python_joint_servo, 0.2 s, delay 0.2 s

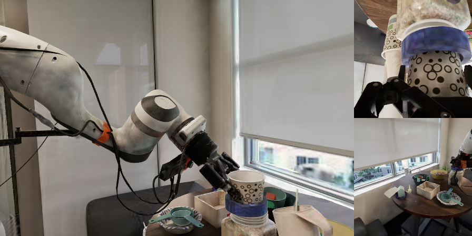R joints 5 -17 -3 -132 -57 130 90, 555 -110 193, 42 -61 -67, 82 57 0, 81. Camera 162 -555 412, 44 89 -7, 89 -45 -2
arm.servo_j([0.087, -0.301, -0.060, -2.308, -0.990, 2.268, 1.578])
arm.gripper.move(0.081)

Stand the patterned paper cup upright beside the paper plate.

arm.servo_j([0.098, -0.324, -0.058, -2.248, -0.940, 2.213, 1.503])
arm.gripper.move(0.082)
